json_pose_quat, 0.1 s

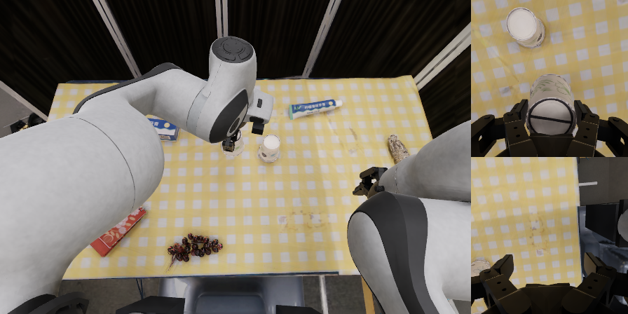R 325 -257 309, -4 1 -100, -100 0 4, 85. L 543 21 188, 0 1 -100, -99 14 0, 56. Camera 220 -5 853, 37 2 -93, 7 -100 0
{"right": {"position": [0.325, -0.257, 0.309], "rotation": [0.012, 0.705, -0.709, -0.017], "gripper": 0.085}, "left": {"position": [0.543, 0.021, 0.188], "rotation": [0.000, -0.655, 0.756, 0.003], "gripper": 0.056}}

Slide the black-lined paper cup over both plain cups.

{"left": {"position": [0.553, -0.015, 0.184], "rotation": [0.000, -0.654, 0.756, 0.005]}}
